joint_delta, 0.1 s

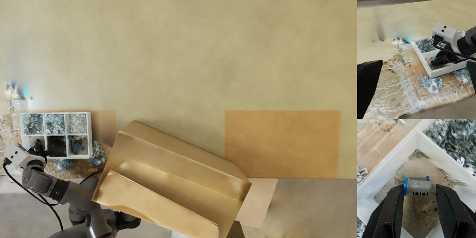R joints -92 9 30 40 73 67 -38, 324 153 34, 44 42 -79, 69 -73 0, 28. L joints 46 64 118 -22 -89 72 -40, 164 278 227, 89 -36 -28, -36 -93 2, 82. Camera 523 -384 950, -11 4 -99, 0 -100 -4

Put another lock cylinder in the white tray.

R494500499510501500506511 L500500500500500500500501
